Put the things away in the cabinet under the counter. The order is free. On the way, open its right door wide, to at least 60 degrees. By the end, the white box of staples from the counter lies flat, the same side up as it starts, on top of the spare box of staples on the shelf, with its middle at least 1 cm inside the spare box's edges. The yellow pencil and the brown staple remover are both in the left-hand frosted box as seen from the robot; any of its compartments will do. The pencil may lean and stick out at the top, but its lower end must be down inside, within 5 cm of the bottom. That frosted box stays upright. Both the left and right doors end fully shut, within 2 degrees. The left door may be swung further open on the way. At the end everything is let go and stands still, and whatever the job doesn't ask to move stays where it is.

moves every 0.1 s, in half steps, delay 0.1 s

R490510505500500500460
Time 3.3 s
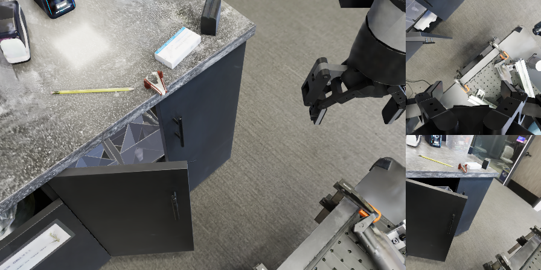C559 R551608321500600499600500500085

R481520511500500500460
R455548525502500502460
R434574538
R407606551502500502464
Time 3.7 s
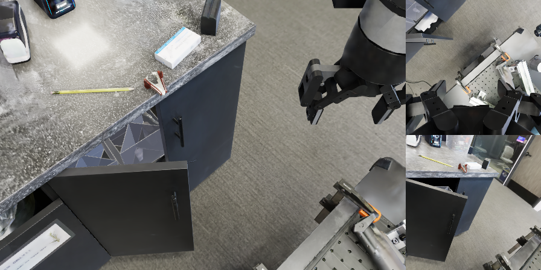C559 R548611323499600500600501500062

R385630563502500504478
R370646570504500504491
R362656574504500504495
R356662574
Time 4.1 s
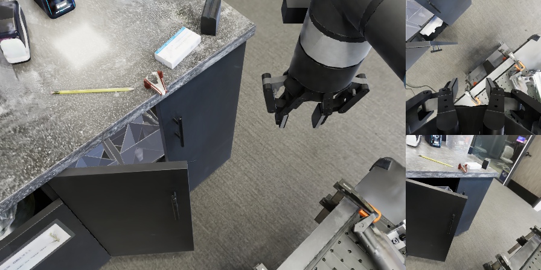C559 R534625332498600502600502501040

R356664574504500504500
R354666575
R354668575504500504500
R354666575
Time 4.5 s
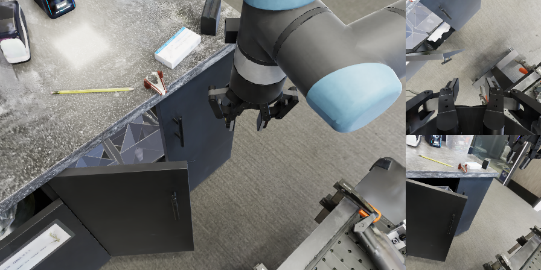C559 R516644341496600504600504501040

R354666577504500504500
R356664576
R356664578504500504500
R369666564
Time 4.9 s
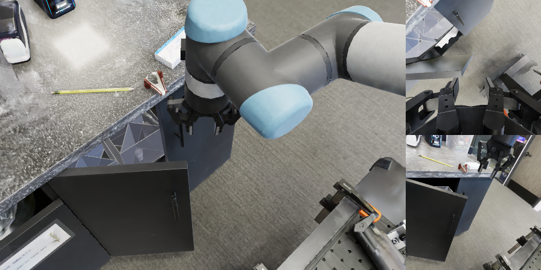C559 R501661350495600505600505501040

R381666551504500504500
R409658521
R434648498
R460620474
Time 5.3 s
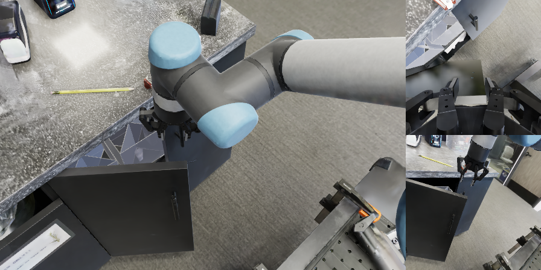C559 R486680356493600507600507501040

R480594459
R493562450
R503538446
R507522440
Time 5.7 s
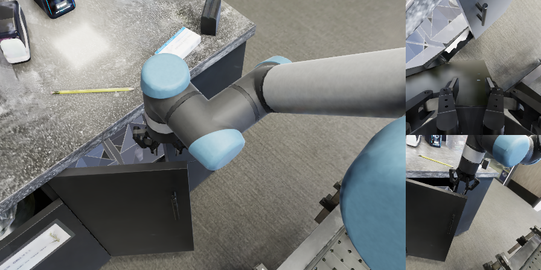C559 R482692352492599508600508501040

R508512435500502498500
R507506419500506500500
R507502405498510500500
R501502380498518500500
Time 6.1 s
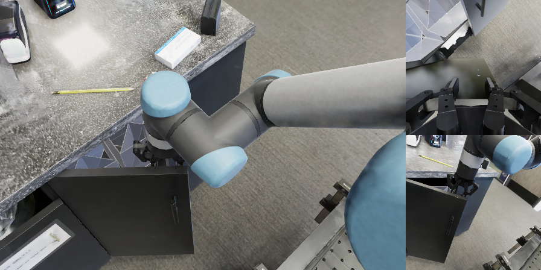C559 R483694346493599508600507500040

R496500360498524502500
R485500343498530502500
R474500329496536502500
R458500324496538502500
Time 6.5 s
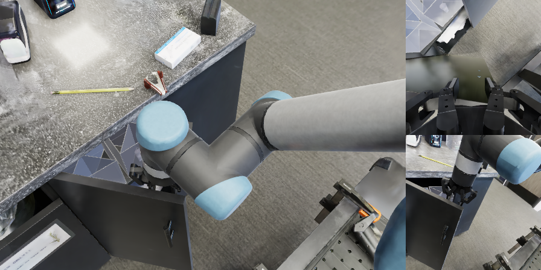C559 R481694328493599508599508489040

R446500323496540502500
R430500336498538504500
R421502346500536504500
R426506398511532511500
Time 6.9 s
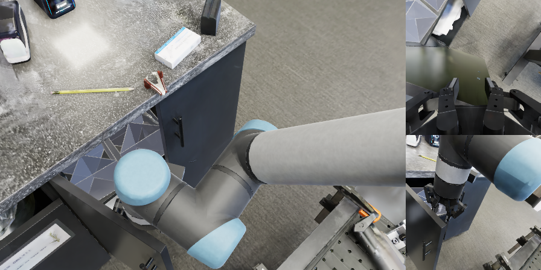C559 R474693308493599508596509473040

R435514446519528517500
R457522526536526528500
R479530591548524537500
R499536648561522545500
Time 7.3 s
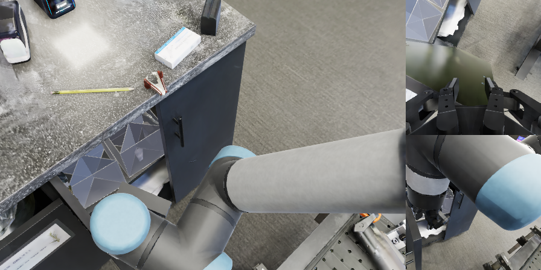C559 R466695304485597519591521464040

R513540684569522548500
R516544705577524546500
R514546714581524541500
R504550716586528535500
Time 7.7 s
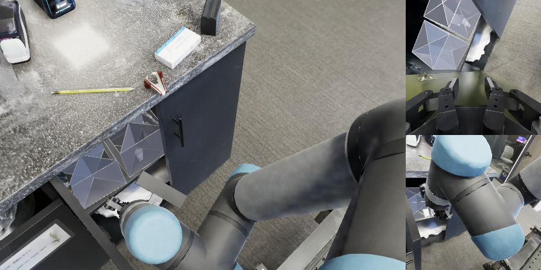C559 R466699324471585544582546465040

R492554717590530529500
R482558715592532525500
R474560716593534521500
R472564714593534519500
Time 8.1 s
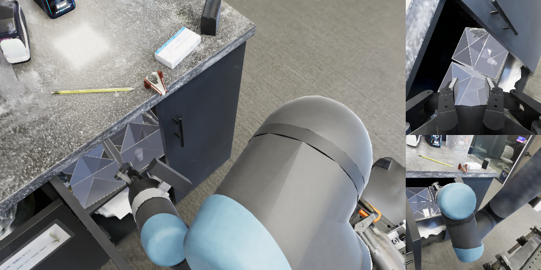C559 R463705354469554578569569480040

R470564712593536517500
R476564702585538515500
R481564693577540516500
R502560666547548511500
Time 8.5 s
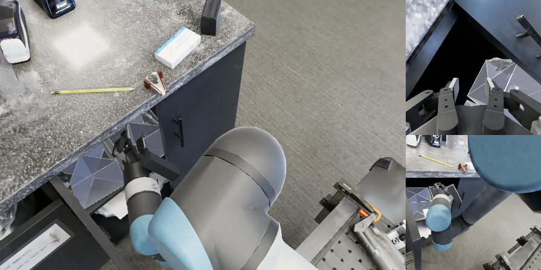C559 R457712380479518596562578499040

R518556643521554511500
R538546606487558511500
R551538577463560510500
R549530549456552509500
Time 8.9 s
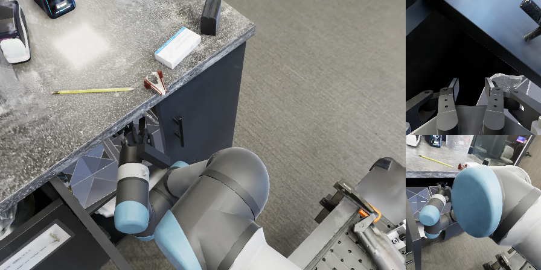C559 R459717396497510599558581494040

R544520532458542506500
R531510516472530504500
R521504509482518501500
R512500503490510501500
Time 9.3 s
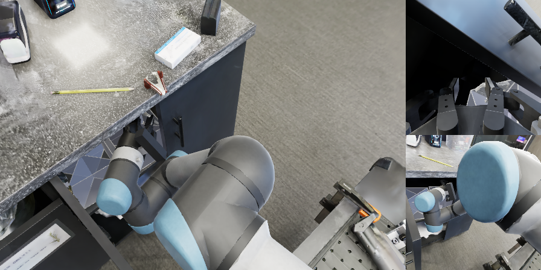C559 R463720400514526595552580470040

R508498502496506500500
R506498502
R504498502
R502498502
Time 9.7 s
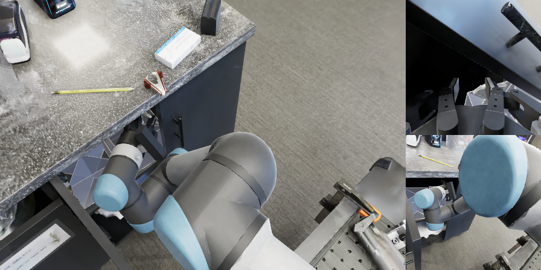C559 R464721401517529594551579466040

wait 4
R502500498
R506498496
R513498489
R519496483
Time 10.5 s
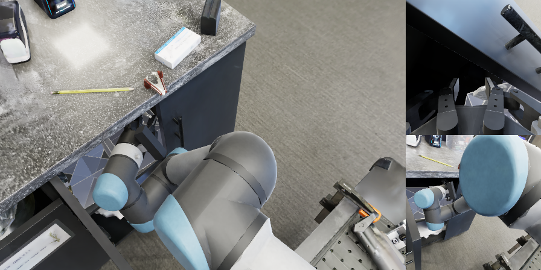C559 R465720401518529594551579466040

R528496472
R536496462
R549496449498500498500
R562496436496500496500
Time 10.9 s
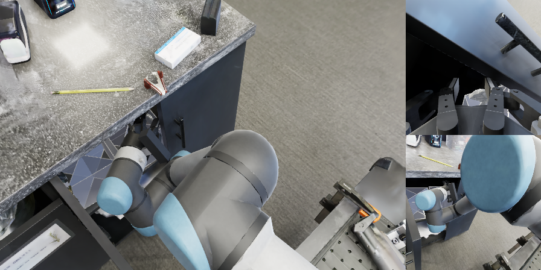C559 R468720398518529594551579466040

R580492423494500492500
R595488414489502487500
R613482407483502479500
R625476405476504471500
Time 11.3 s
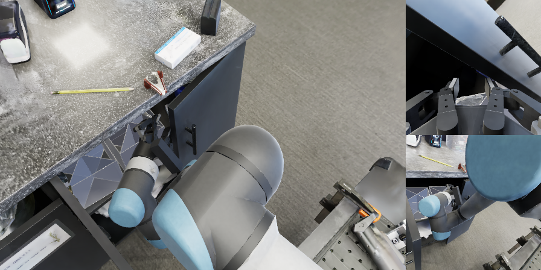C559 R477720389519531593553576464040

R635470410468504464500
R643466416462502458500
R652462429453500453500
R657458441447500449500
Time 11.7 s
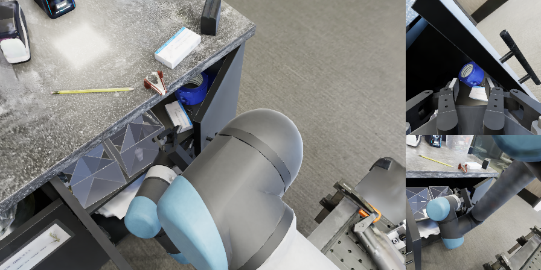C559 R492716379525539588563563454040

R662456457441496447500
R664454468437494448500
R665452484433492452500
R666452496431488456500
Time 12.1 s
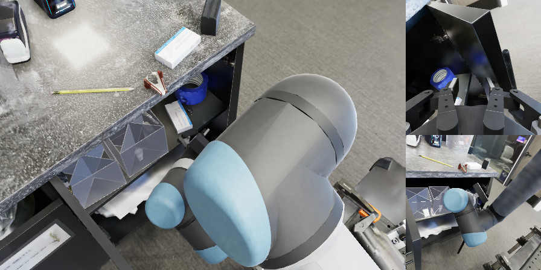C559 R514710373535554576575532442040

R665454513434486462500
R664456525434484466500
R660460539440484471500
R657462549445484477500
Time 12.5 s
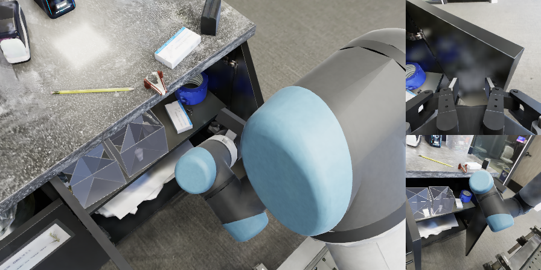C559 R534704375542567561581503442040

R654468559453484483500
R652474567461486486500
R645480576471490492500
R637484580480492495500
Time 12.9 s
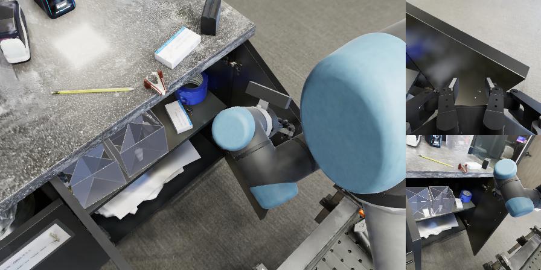C559 R552700383543575550584486448040

R595476579488496499500
R556468573494498500500
R486450563498500502500
R427434552502502504500
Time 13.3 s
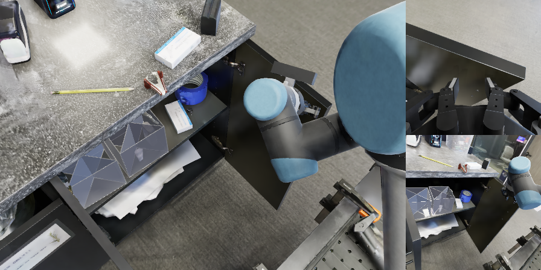C559 R563698391543577547585483450040

R374418541504504506500
R338408533504504506500
R315400529506506506500
R305398525506506508500
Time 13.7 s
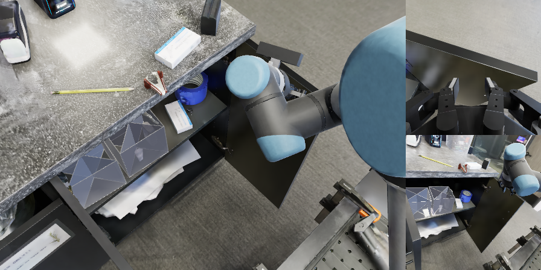C559 R548688397542577548584486448040

R297398526506506508500
R295400528506508508500
R291406532509508510500
R290414534509510510500
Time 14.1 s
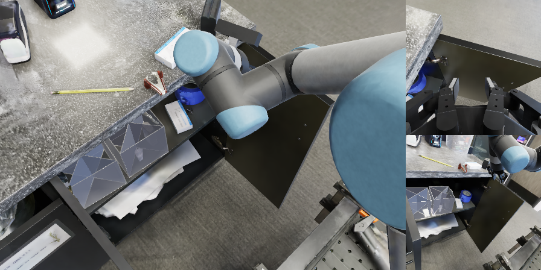C559 R524675401541577549583490445040

R288422536509512510500
R288428538509512510500
R302436537509512510500
R314442535507512510500
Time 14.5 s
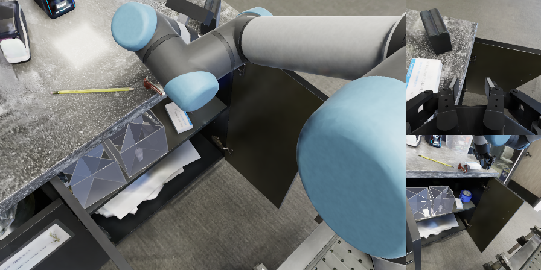C559 R499665406541577550581496441040

R351456527506510508500
R383468521504508506500
R423484512502504502500
R452494507
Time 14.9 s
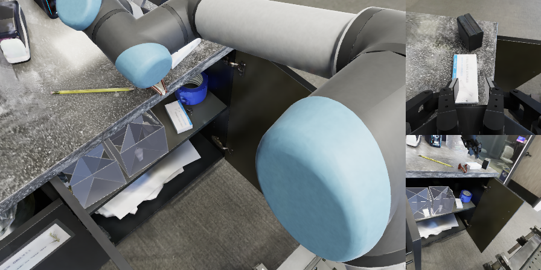C559 R484659409540577550578500438040

R472502504
R484506501
R490508499
R494508498
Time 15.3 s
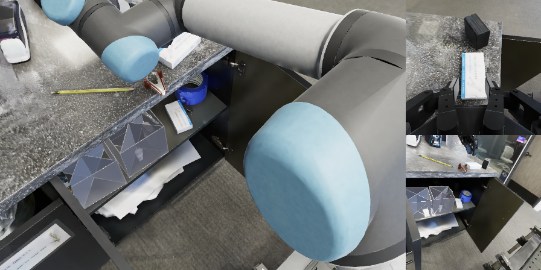C559 R479658409540577550578500437040

R498508498
R500506500
hold
hold
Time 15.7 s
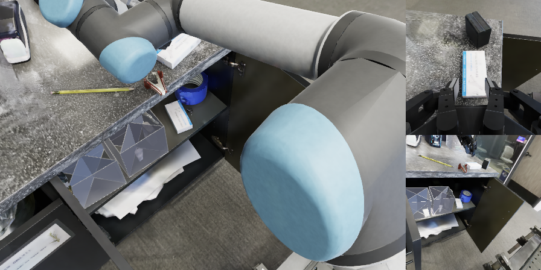C559 R479659409541577550578499438040

hold
hold
R508506504500500502531
R512516507500500500531
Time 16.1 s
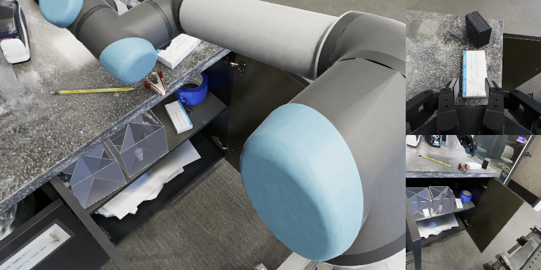C559 R479659409540577550578500438040

R525534519500498500531
R536550530500498500531
R542564538500498500522
R545574544500498500508
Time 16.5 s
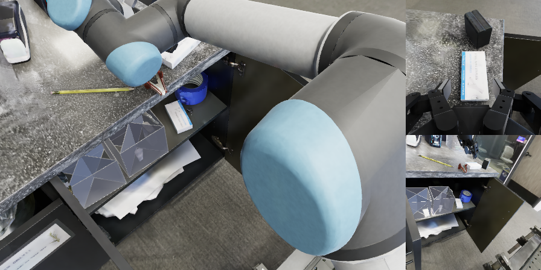C559 R481663412540577550579500438071

R543572544
R538568540
R530554532
R521540523
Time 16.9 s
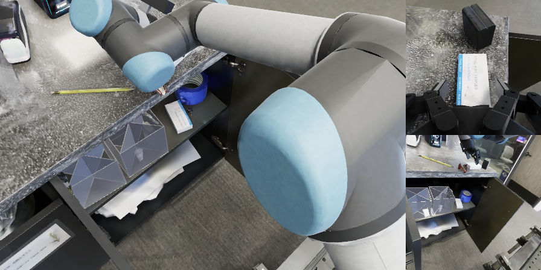C559 R486671416540577551579500438071

R513526515
R508516508
R504510504
R504506502
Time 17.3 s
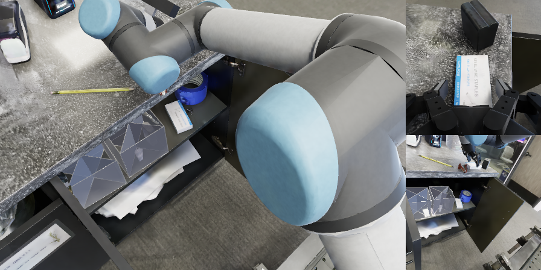C559 R488674419540576551579500439071

R502506500
R502504500
hold
hold
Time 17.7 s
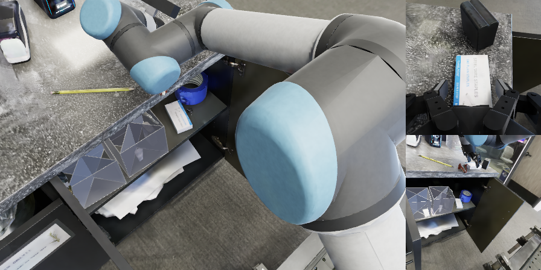C559 R488675419540577551579500439071

hold
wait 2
R500502498500498500460
R500504498500498500460
R500504498500498500460
